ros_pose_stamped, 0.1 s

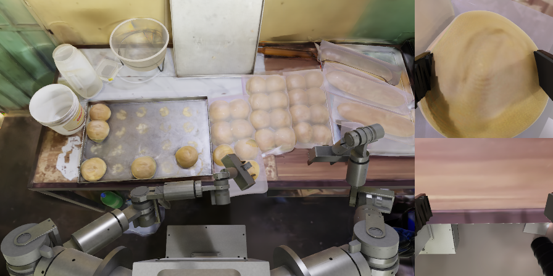R 419 -532 121, 2 -1 -100, 0 -100 1, 96. L 410 -212 45, 31 -49 -81, -85 -53 -1, 72. Camera 48 -18 1317, 38 0 -92, 0 -100 0
right_pose: {position: {x: 0.4188, y: -0.5325, z: 0.1205}, orientation: {x: 1.000, y: 0.001, z: 0.010, w: 0.005}}
right_gripper: {position: 0.0960}
left_pose: {position: {x: 0.4103, y: -0.2117, z: 0.0446}, orientation: {x: 0.833, y: -0.462, z: 0.269, w: 0.146}}
left_gripper: {position: 0.0721}

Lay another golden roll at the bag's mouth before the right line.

left_pose: {position: {x: 0.4101, y: -0.2119, z: 0.0424}, orientation: {x: 0.833, y: -0.461, z: 0.268, w: 0.145}}
left_gripper: {position: 0.0694}
